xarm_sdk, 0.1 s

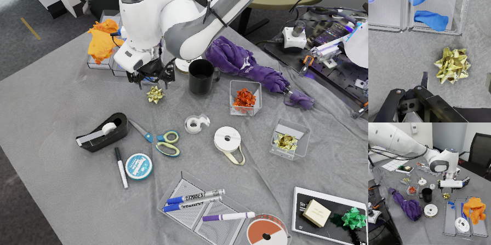R 642 -382 68, -1 1 -100, -76 65 1, 78. Camera 902 52 777, -31 -34 -89, -74 67 0
arm.set_servo_cartesian([641.8, -382.3, 67.6, 179.4, 0.1, -130.8])
arm.set_gripper_position(752)

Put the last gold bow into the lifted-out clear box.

arm.set_servo_cartesian([642.0, -384.7, 44.3, 180.0, -0.1, -130.9])
arm.set_gripper_position(750)
